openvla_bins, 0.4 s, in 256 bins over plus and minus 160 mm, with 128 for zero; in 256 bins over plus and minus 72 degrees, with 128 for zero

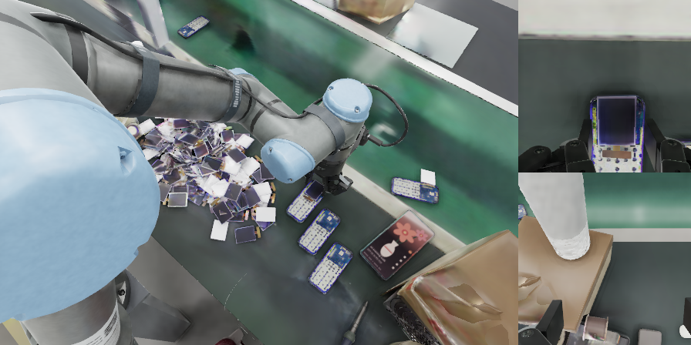R 442 228 237, 32 10 94, 77 55 -32, 88. L 138 32 794, -1 48 88, 77 56 -30, 42. Camera 749, 0 -48 -88

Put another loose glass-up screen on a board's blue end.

128 128 128 128 128 128 255 110 108 109 128 118 114 122
